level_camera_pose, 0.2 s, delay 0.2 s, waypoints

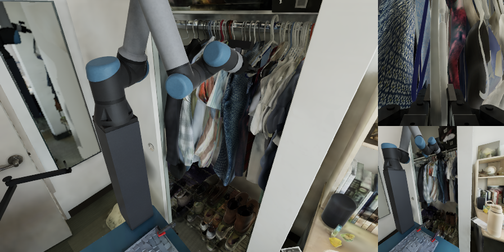R 260 221 827, 62 37 69, 74 0 -67, 10. Camera 996, 0 52 85, 100 0 0
R565555457562537569574500433010

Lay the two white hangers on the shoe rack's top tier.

R552541443555558560574500433000
